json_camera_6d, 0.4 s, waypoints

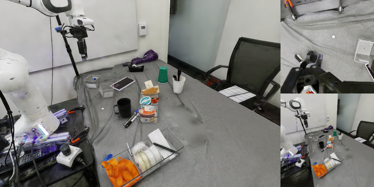R -311 -194 810, 4 90 44, -25 -42 88, 78. Camera 626, -6 -82 -57
{"arm": {"position": [-0.311, -0.194, 0.810], "rotation": [-0.968, 0.145, -0.204, -0.246, -0.416, 0.875], "gripper": 0.078}}

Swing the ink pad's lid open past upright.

{"arm": {"position": [-0.232, -0.210, 0.927], "rotation": [-0.868, 0.262, -0.422, -0.496, -0.512, 0.702], "gripper": 0.069}}
